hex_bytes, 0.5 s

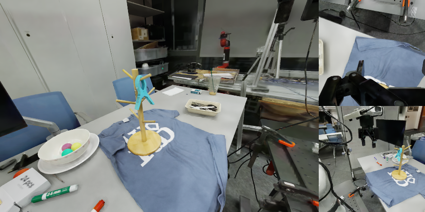R 256 -33 269, 12 99 6, -32 10 -94, 89. Camera 414, -2 45 89, 100 5 0

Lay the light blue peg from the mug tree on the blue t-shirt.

3EF80D857802685961000
